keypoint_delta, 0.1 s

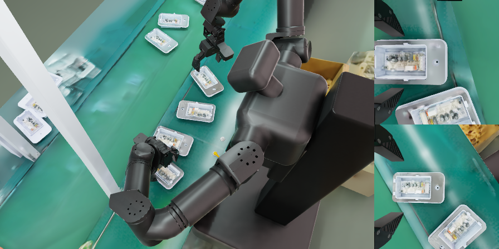R 91 1101 958, -3 100 5, -85 0 -52, 107. L -101 1191 463, 4 100 -3, 67 0 74, 108. Camera 1219, 0 86 50, 100 1 0

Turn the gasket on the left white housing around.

R500500500504500503496500498 L498466501499500501499500501
